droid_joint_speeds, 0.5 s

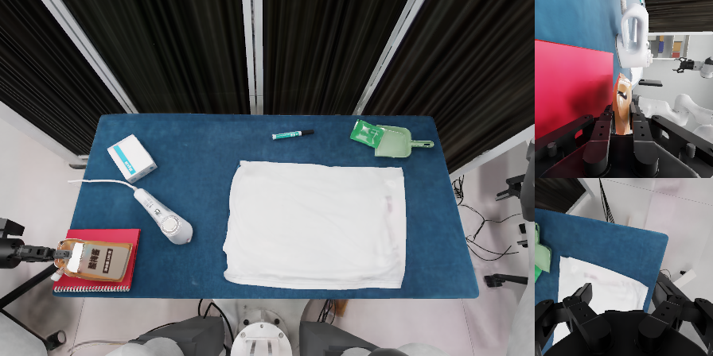R joints -90 -31 50 -139 27 114 -26, 351 -496 298, 1 3 -100, -97 -24 -2, 85. L joints 43 49 25 -104 -38 70 41, 257 524 82, 5 -97 -26, 3 -26 97, 16. Camera 189 -5 858, 38 1 -93, 5 -100 1

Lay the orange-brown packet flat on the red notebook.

[-0.02, -0.02, 0.01, -0.01, 0.02, 0.00, -0.01, 0.00, 0.00, 0.01, 0.00, 0.00, 0.00, 0.00, 0.00, 1.00]
